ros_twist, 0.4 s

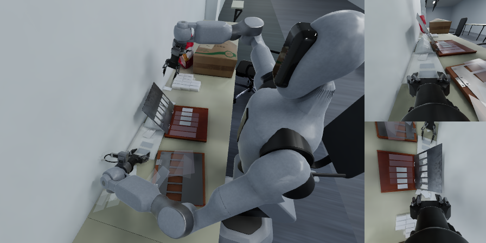R 557 -407 276, 33 4 -95, 94 11 33, 60. L 596 3 14, -1 -85 -52, -100 1 0, 85. Camera 224 486 876, 18 -66 -73, -96 -26 0

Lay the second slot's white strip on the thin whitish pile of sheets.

right_twist: {linear: {x: 0.000, y: 0.000, z: 0.000}, angular: {x: 0.00, y: 0.00, z: 0.00}}
right_gripper: {position: 0.061}
left_twist: {linear: {x: -0.013, y: 0.037, z: 0.094}, angular: {x: 0.00, y: 0.00, z: 0.00}}
left_gripper: {position: 0.086}
